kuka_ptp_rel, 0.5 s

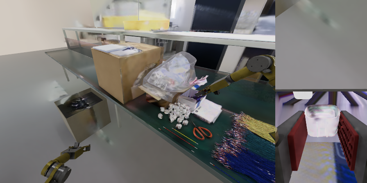R joints -30 59 -122 79 59 -82 -15, 700 -421 110, 52 37 -77, -63 78 -5, 28. L joints -79 -90 105 -100 19 44 -23, 569 423 -274, 74 1 -67, 2 -100 1, 83. Torso joints 27. Base. Camera 52 -2 533, 85 0 -53, 0 -100 -1

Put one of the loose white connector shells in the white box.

R: PTP_REL {A1 5.20, A2 5.29, A3 -3.05, A4 -12.74, A5 0.81, A6 -1.96, A7 -5.24}
R: GRIP(23.9)
